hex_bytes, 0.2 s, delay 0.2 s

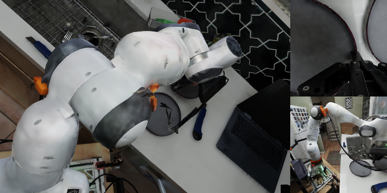R 469 819 379, -3 100 -2, -77 -3 -64, 3. Camera 856, 36 87 34, 92 -38 0

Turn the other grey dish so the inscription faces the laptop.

7617F78038008049DCFFF
